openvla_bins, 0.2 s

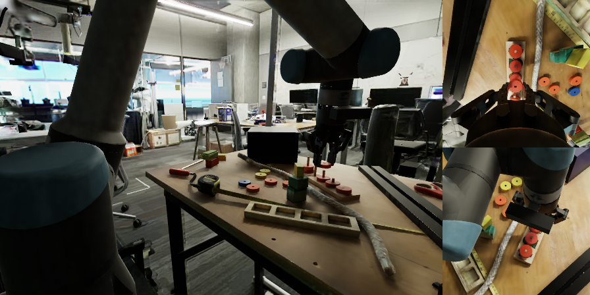R 292 34 639, 0 95 32, -98 6 -19, 33. Camera 250, -2 -98 -21

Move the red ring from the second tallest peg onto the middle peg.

128 130 129 128 128 128 1
